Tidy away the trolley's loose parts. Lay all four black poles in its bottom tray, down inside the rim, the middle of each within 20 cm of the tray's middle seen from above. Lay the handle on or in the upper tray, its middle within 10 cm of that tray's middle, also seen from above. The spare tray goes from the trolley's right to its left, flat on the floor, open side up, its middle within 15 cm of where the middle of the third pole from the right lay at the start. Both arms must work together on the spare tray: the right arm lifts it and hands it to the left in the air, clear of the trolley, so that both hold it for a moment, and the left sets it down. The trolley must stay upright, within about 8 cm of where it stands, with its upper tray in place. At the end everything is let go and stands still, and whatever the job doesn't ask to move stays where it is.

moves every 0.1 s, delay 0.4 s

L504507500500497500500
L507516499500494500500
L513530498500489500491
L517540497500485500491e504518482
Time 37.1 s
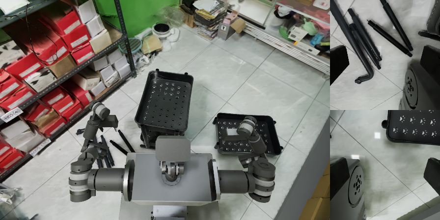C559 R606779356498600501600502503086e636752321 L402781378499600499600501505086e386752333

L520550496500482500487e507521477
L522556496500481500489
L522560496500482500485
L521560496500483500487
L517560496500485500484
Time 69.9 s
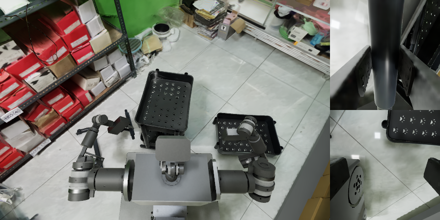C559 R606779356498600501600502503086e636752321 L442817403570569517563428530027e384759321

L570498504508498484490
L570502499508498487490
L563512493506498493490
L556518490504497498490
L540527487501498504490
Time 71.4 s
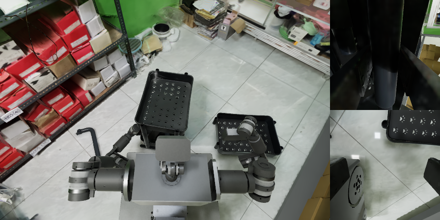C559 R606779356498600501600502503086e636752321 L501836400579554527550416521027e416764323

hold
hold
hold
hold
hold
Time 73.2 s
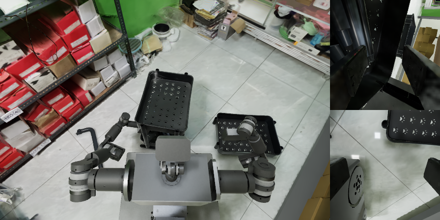C559 R606779356498600501600502503086e636752321 L486818401589545504544411513040e405755335

L455509488502495518500
L450511486504492526500
L450509485505491529500
L450503487504491531500
L448501488504490531508
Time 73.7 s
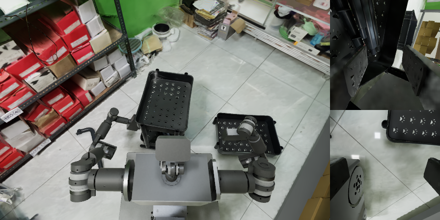C559 R606779356498600501600502503086e636752321 L462815399579561507560421513040e390755331

L446501489504490530508
L442504488504490530506
L437507487505488529505
L435512485506489526505
L434515484507490523500
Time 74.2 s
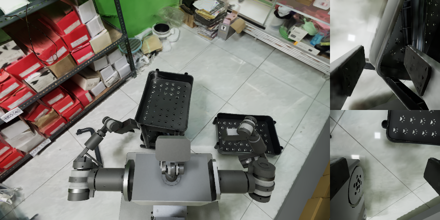C559 R606779356498600501600502503086e636752321 L437816393536590523588459523047e375758318

L435518484508491519500
L437521483509493516500
L438523482510496513500
L439524481511498510500
L444524481511500508500
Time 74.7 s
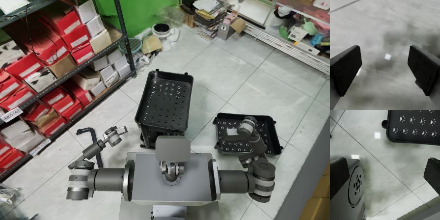C559 R606779356498600501600502503086e636752321 L398824385483591539591499542055e366759303

L449524481511502506500
L455522483510504503500
L461520485509505502500
L471515488507504502500
L480511490504504501500
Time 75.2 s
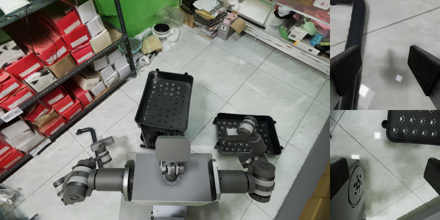C559 R606779356498600501600502503086e636752321 L370834378470577556589503545055e358755283

L490506495e500497493
hold
hold
hold
hold
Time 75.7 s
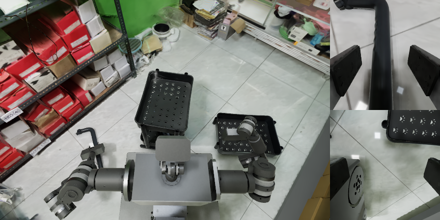C559 R606779356498600501600502503086e636752321 L355842372472570565592501539055e356752269

L498508503
L496516506
L496521509501499500500
L495524510
L497520510
L498517508
L498510504
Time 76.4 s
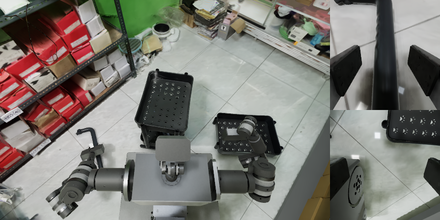C559 R606779356498600501600502503086e636752321 L354849375471570565592501539055e359755271

L499502501
hold
hold
hold
L500500500500500500460
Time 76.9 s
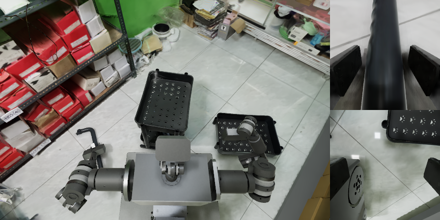C559 R606779356498600501600502503086e636752321 L353855377472570566592500539055e364760273

L500500500500500500460
L500500500500500500472
L500500500500500500472
L501500500500500500472
L501492499
L502485499
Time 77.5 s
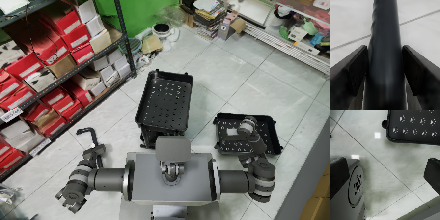C559 R606779356498600501600502503086e636752321 L353855377471570566592500539038e364759273

L505476501
L506471502500501500490
L511465509501502501490
L515460515501503501490
L521455524502504501490
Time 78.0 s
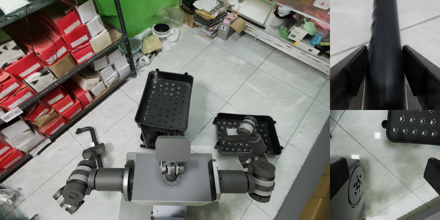C559 R606779356498600501600502503086e636752321 L355847378472569566592500539038e359756274

L525452533502505501490
L528454538502506501490
L529456541503507501490
L531457542504507501490
L532457543503507501490
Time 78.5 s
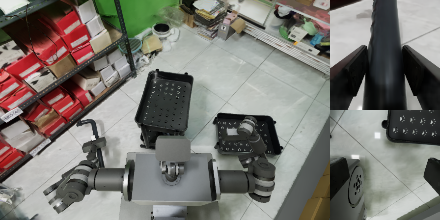C559 R606779356498600501600502503086e636752321 L366824390475567570595501532038e352749282

L533457543503508501490
L535457543504508500490
L536456540504508500490
L537455537503509500490
L539453533503510499490
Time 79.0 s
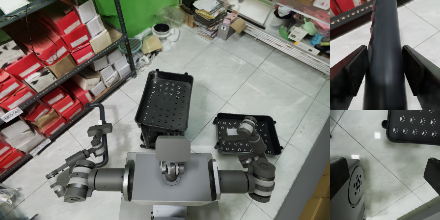C559 R606779356498600501600502503086e636752321 L381803410483563576598502520038e352747299

L540452530503511498490
L542452525502511498490
L545451522502512498490
L547453516501513498490
L549454511500512498490
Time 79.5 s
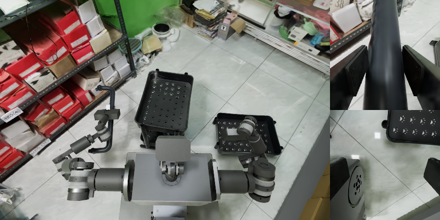C559 R606779356498600501600502503086e636752321 L402779429499559581600500502038e356742318

L552457506499512498490
L554457503498513498490
L557461498496513498490
L559464495495512498490e535484531
L561470492494512499490e542486530
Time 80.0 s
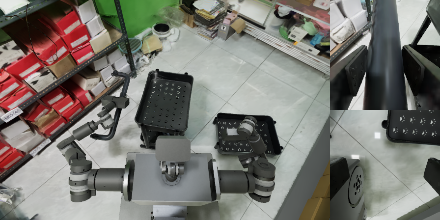C559 R606779356498600501600502503086e636752321 L432752436522558578597496476038e365730337

L564473490493512500490
L566478487492512500490
L565483485492512501490e555485521
L565493484492511502490e561493515
L567501483491510501490
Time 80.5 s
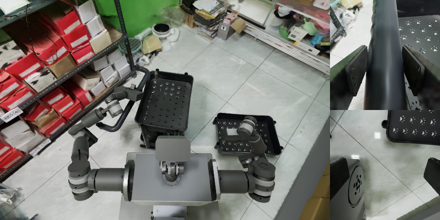C559 R606779356498600501600502503086e636752321 L464736432539567564589490455037e385720352

L558511485492508501490
L550518487493507502490
L537524490495505502490e535508497
L526527493497503501490e525515495
L518525495
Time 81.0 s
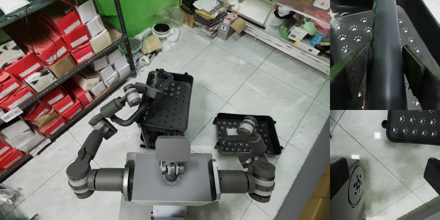C559 R606779356498600501600502503086e636752321 L494735425546575546581486443037e408714359

L511522497499501500490
L507519498
L505516499
L504513500
L503512500
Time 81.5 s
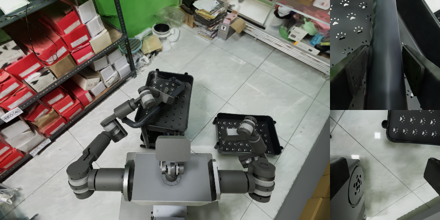C559 R606779356498600501600502503086e636752321 L508748421548579539577483439037e421717358

L501507500499501500522
L500502499499501500522
L500499499500500500511
hold
hold
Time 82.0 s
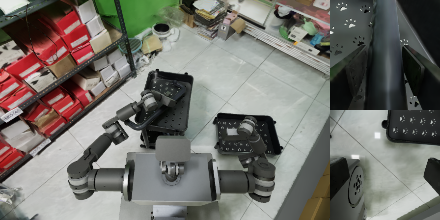C559 R606779356498600501600502503086e636752321 L510756421547580538577483439053e422720357

hold
hold
hold
hold
hold
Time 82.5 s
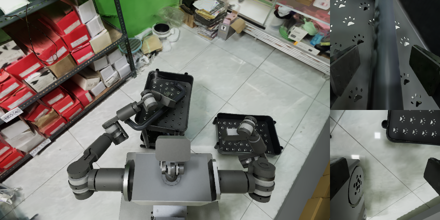C559 R606779356498600501600502503086e636752321 L510756421548580538577483438059e422720357

R508503499499504500500 L497492498
R516506499498509501500 L494484496
R529511498497517501494e528493480 L489467500501498497500
R539516497495523502494e534491473 L484454504502497494500
R547519496494526503492 L481447514503495491500
R549520496495529503494 L480443523503493489500
R550522496495530504492 L475445529503491488500
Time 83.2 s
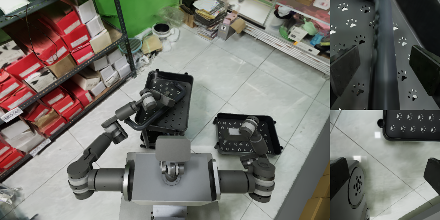C559 R615783356496600498599504484082e642751315 L506745420549578539577481440059e418717358

R549523496495529504493 L472448532503490487500
R548523497496528505490 L463457529501488488492
R548524498497529506491 L455463526498486489492e488495500
R546527498497529506489 L446478516493485491494e487500499
R545528498498529505491 L440489505489484492495
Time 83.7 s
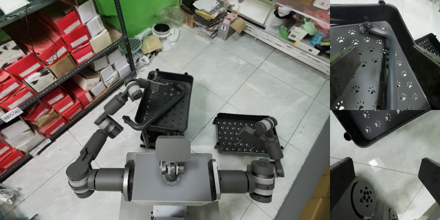C559 R641794354485599493575507434069e653749301 L493716434558564551580467451056e410711359

R545531499499529506489 L437501494486485493500
R544533499499528506491 L438510486483487494500
R539536500500527506500 L440514480482489494500
R534537501501525505500 L442519475481490494500e479510493
R524529501501518503500 L445521472481491495500e481510493
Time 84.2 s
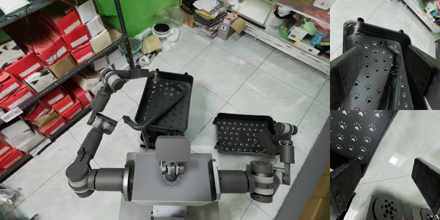C559 R666811352471596501528509404051e657748294 L462709438552565555583447484048e400711358

R514521501501511503500 L447523469481492495500
R506511501500505501500 L452522471482494496500
R501502501 L458521472483495496500
L464519474485496496500
L467518477487497496500
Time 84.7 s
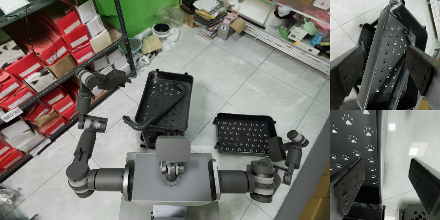C559 R679826352466593512494510401049e658747295 L431720424551577538577440519048e387714355

L474513483490498497500
L482510487492499498500
L491505493496499499500
L498500498
hold
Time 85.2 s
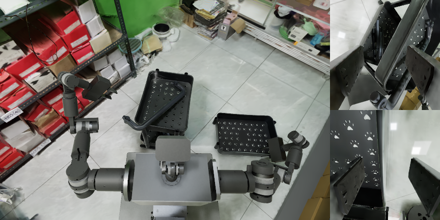C559 R680826352467594512493510401049e658747296 L414729413554581522572442537048e379715351

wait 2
R492504502
R483508504500499501500
R476515506
R473521507
R479526505
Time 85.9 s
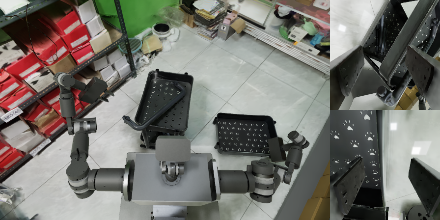C559 R679826353468594513493511401049e657748295 L412730411555582519571443540048e377715350

R486529504
R491525503
R492520503
R496510502
R498502501
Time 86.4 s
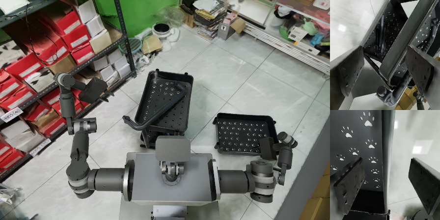C559 R668838356466593512493510401049e652753295 L412730411555582519571443540048e377715350

hold
hold
R500500500501500500460
R500500500501500500460
R500500500500500500475
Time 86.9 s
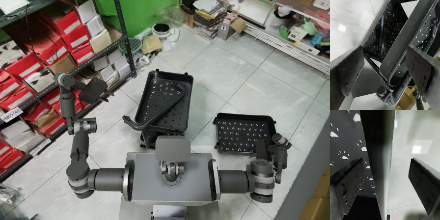C559 R665844356466593512493510401049e650755297 L412730411555582519571443540048e377715350

R500501500500500500488
R500500500500499500492
R500500500500499500492
R500500500501500500492
R500491500
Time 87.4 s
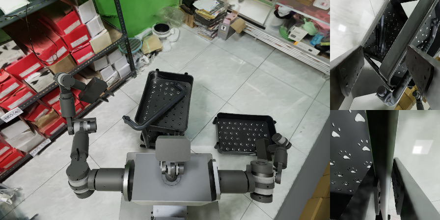C559 R666844357466593512493511401009e650755297 L412730411555582519571443540048e377715350

R500483501500499499492
R498471503500499500492
R496460505501500501492
R492451509502501502492
R488444513503501503492
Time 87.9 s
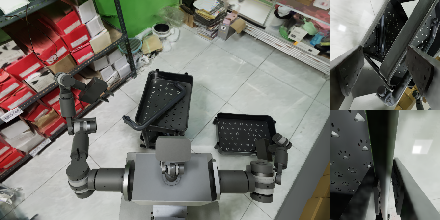C559 R665841356466593511494510401009e650755295 L412730411555582519571443540048e377715350

R485443516503501504492
R482444519503501504492
R479445522505501504492
R476446523505502505492
R474448524505502505492
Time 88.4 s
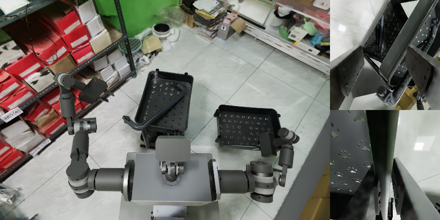C559 R660814362462591515491513401009e653752295 L412730411555582519571443540048e377715350

R472449525506501504492 Le495498498
R469451526507501504492 Le494497498
R467453527507501504492
R465454526507501504492 L507496498500497501500
R463455526507501504492 L514492496499494502500
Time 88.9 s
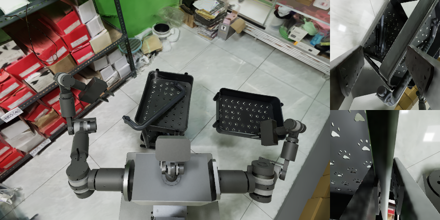C559 R646782376456586526485521403009e653748305 L412730411555581519571443540048e377715350

R461458526507501503492 L526486494499489503500
R459459526508501502492 L536481491499484504500
R455462524509501501492 L542480491500484503500
R453465523509501501492 L545480492500484502500
R450469522509501500492 L546481493501485501500
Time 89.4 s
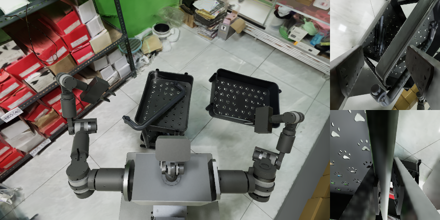C559 R626758391451579538479532407009e647746318 L421725408549583526566446552048e382715352

R448471521509502499492 L547482494502487500500
R445475519509501499492 L548484495503488498500
R443478519509500499492 L550485496505489498500
R442481518510500498492 L550487499507490497500
R441483516510501498492 L550489500508491496500
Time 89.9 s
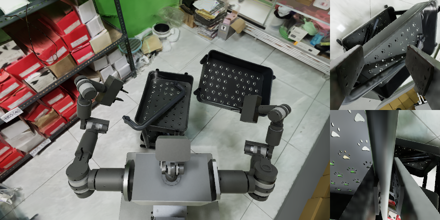C559 R603742403453572551476545414009e637744329 L442716405538584538550446568048e396714357

R440486515509501497492 L551491501509493495500
R440488515509500497492 L551493503511495495500
R440489514509500497492 L549496505512496494500
R439491513509501497492 L547498506513497494500
R442493512509501496492e459499505 L535500505510499495500
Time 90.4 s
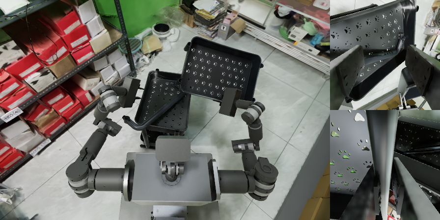C559 R572733413457564564476560423009e621743339 L469708405535575557530434569048e414712359

R445494511509501496492e461498503 L524502503507500497500e498505500
R449495509508500497492 L512504501503500499500e494499501
R453496509507500497492 L504504499
R457496508506501498492 L502503499
R460497507506500498492 L501503499
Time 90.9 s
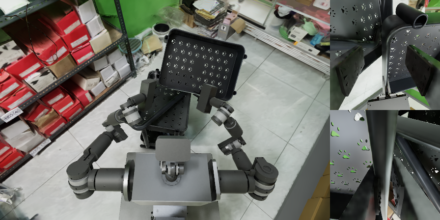C559 R538728421463555575479574436009e600740343 L490705407538557572518418555048e423716358

R468498506505500498492 L501503499
R476498504504500499492 L502504499
R488498502e497494503 L501503499
R497500500e502495503
hold
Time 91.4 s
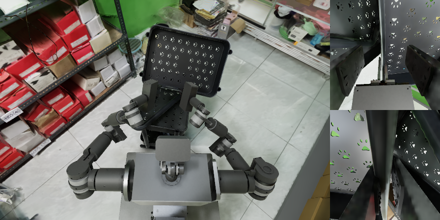C559 R517727426466548581482581444009e589737344 L490705407538557573518418555048e422716358

hold
hold
hold
hold
hold
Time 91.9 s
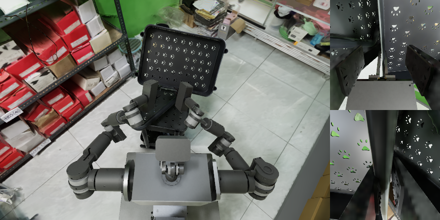C559 R515726426466547581482582445009e587736345 L490706407538557572519418555048e421717358

L503504505
L506509511
L510517519
L513523525
L514524526
L514524525
L511519520
L509514516
L507511514
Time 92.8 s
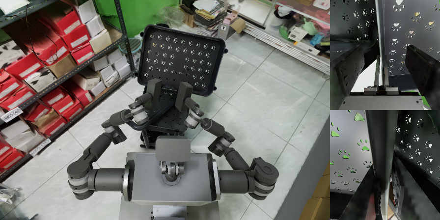C559 R515726426466547581482582445009e587736345 L497716419539557573518418555048e421721357

L506509512
L504505506501500500460
L501501501501500500460
L500500500500500500476
L500500500500500500489
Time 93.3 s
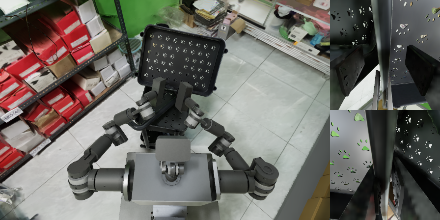C559 R515726426466547581482582445009e587736345 L501722427539557572518418555048e422723356

L500500500500500500491
L500500500500500500491
L500500500500500500491
hold
hold
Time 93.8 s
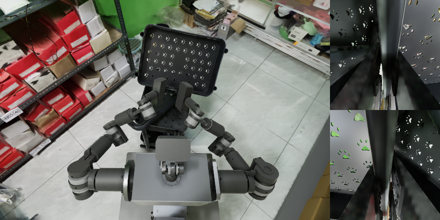C559 R515726426466546582482582446018e587736345 L501724427538557573518418555009e422723356

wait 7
R500499500500500500539
R500500500499500500539
R500500500499501500520
hold
hold
hold
R503496493
R506491487
R509484474500499501500
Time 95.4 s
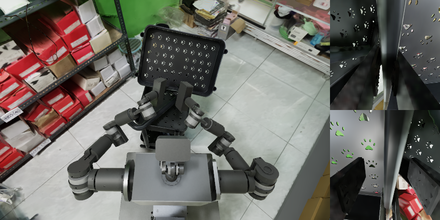C559 R515726426466546582482582446048e587736345 L501724427538558572519419555009e422724356

R512478463501499501500
R511475461503499502500
R509474462505498504500
R505480471505498504500 L490499496496499499491
R502487481503499503500e502498501 L481498493493498499491
R501495492e502497502 L472498490490497498492
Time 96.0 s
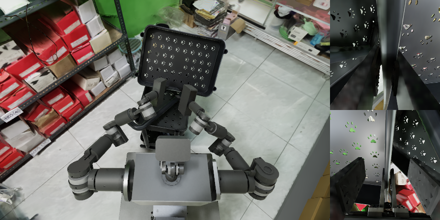C559 R520716411464544582482583448048e587736345 L501724427538558572519419555009e422723356

L466497486487496496492
L459498484484494494492e479491504
L455498483482494493492e477491504
L448499482480492491492
L444499482479490488492
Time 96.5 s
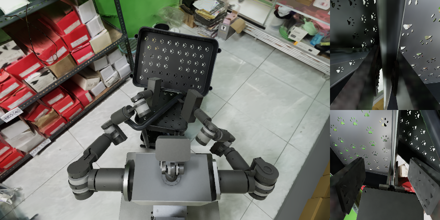C559 R521709401460538583478584451048e588736345 L490723422538567564513427567009e417722357

L442503482480488485492
L441506482481488484492
L440510482482487483492e487521489
L440513483484486482492e491525487
L443519482486487482492
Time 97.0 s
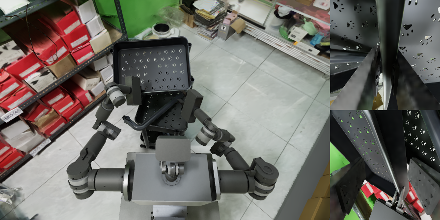C559 R521710402460538583478584451048e588736345 L461723413544578544486458590009e406723356

L443521482488487483491
L446526480491488485491
L448529477492489486491e489528478
L451534474494490490491e491527476
L456536473496492492491
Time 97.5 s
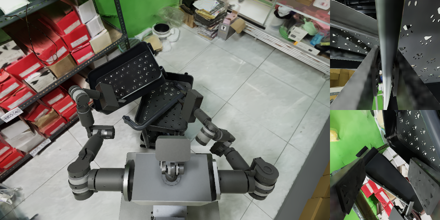C559 R521710402460538583478584451048e588736345 L429731404559573534454496589009e396735348

L460539470497495495491
L463541468497497498491
L467544466498499501491
L470545464498501503491e480524454
L472547463498503506491e480522450
